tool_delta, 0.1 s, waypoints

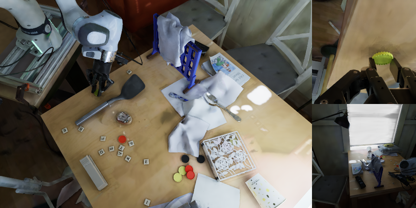R -271 797 460, -33 81 -49, 85 3 -53, 30. Camera 820, 0 89 45, 100 0 0

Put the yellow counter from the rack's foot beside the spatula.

R504502502498502502470
